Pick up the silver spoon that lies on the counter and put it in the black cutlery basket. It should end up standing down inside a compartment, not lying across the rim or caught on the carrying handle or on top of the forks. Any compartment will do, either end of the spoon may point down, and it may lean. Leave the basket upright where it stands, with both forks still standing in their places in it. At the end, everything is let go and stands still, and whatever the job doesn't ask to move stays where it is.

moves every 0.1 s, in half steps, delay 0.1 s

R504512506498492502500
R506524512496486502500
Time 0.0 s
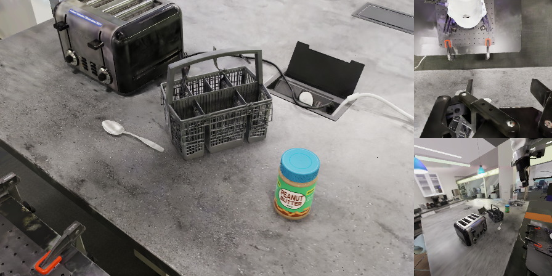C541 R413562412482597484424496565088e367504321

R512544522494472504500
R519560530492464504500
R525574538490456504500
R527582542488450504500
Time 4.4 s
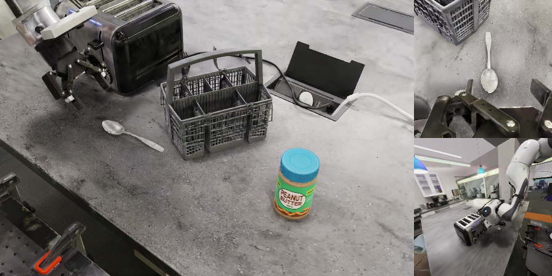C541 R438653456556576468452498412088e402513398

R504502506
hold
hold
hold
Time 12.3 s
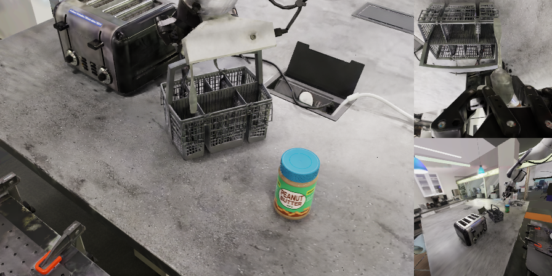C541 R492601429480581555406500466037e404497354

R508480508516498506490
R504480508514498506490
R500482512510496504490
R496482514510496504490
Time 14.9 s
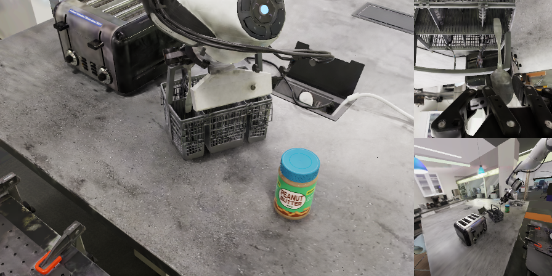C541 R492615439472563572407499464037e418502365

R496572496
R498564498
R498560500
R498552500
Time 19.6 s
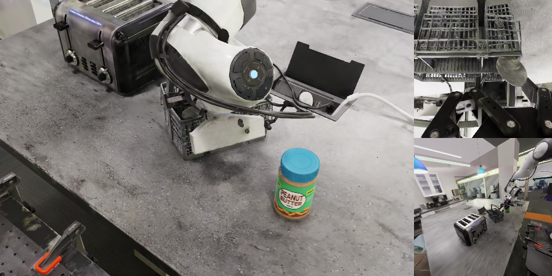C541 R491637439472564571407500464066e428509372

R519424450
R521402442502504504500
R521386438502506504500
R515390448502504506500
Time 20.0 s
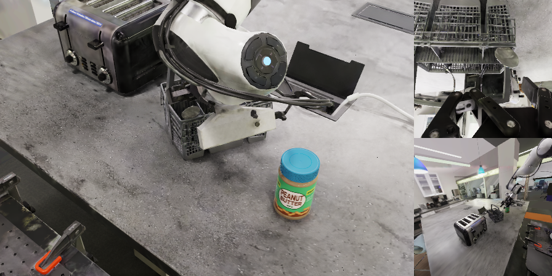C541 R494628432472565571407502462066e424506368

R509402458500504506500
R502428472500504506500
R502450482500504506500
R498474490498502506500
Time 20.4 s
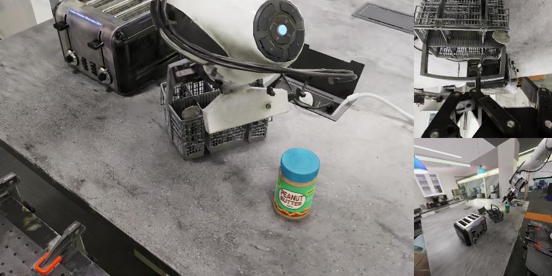C541 R497613426473564572407502463066e418502361

R498490494498502506500
R498498496498502506500
R498500498500502506500
R498500498500502506500
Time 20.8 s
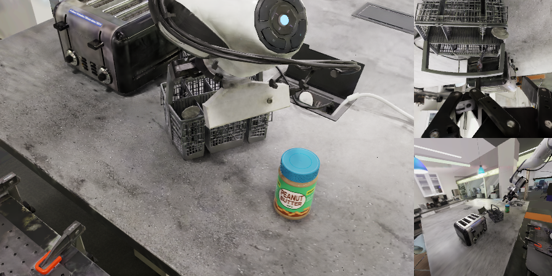C541 R497611425473564572407502463066e417501360

R498500498500504506500
hold
hold
hold
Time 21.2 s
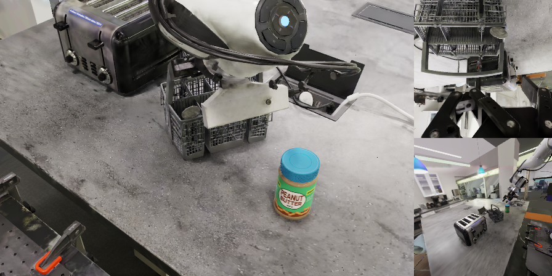C541 R496611425473564572407500464066e417501360

hold
hold
hold
hold
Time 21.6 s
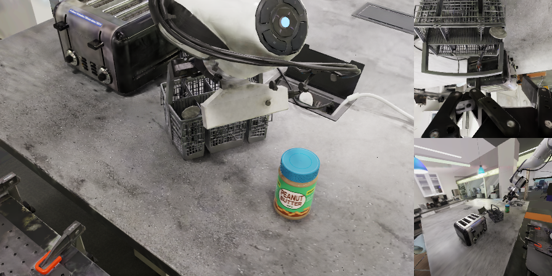C541 R496611424472564572406500465066e417501360

hold
hold
hold
hold
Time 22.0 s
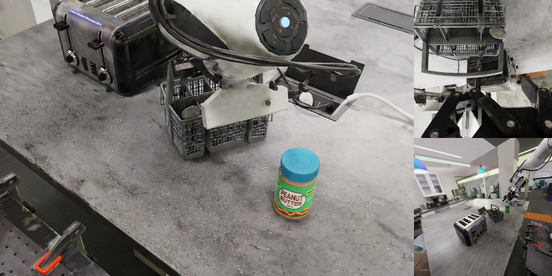C541 R496611424472564572406500465066e417501360

done
